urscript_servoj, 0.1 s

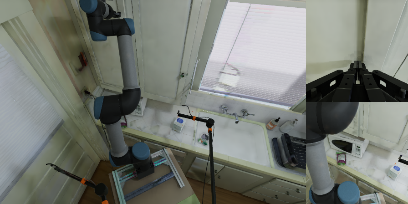R joints -194 -76 29 -103 -111 12, 618 -112 1083, 69 -55 -47, -62 -78 0, 1. Camera -411 96 1433, 60 -27 -75, -41 -91 0
servoj([-3.3896, -1.3212, 0.5130, -1.8057, -1.9412, 0.2052])
rq_move(251)

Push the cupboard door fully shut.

servoj([-3.3927, -1.3135, 0.5102, -1.8082, -1.9391, 0.2022])
rq_move(255)
